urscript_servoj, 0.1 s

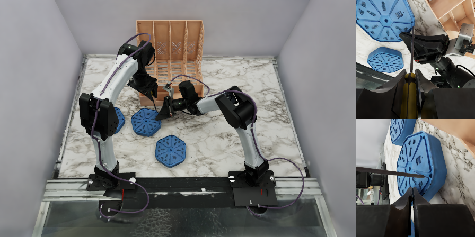R joints 37 129 70 28 -52 37, 299 110 44, -6 95 -31, 48 -25 -84, 0. L joints -23 109 108 -84 4 -75, 322 130 186, 6 -8 -99, 79 -60 10, 17. Camera -217 57 967, 48 -4 -88, -3 -100 3
servoj([0.6537, 2.2506, 1.2277, 0.4856, -0.9131, 0.6393]) # right
rq_move(255) # right
servoj([-0.3970, 1.8940, 1.8801, -1.4636, 0.0617, -1.3128]) # left
rq_move(205) # left

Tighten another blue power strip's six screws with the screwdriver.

servoj([0.6546, 2.2562, 1.2276, 0.4527, -0.8940, 0.6215]) # right
servoj([-0.3964, 1.8987, 1.8833, -1.4688, 0.0642, -1.3162]) # left
rq_move(254) # left
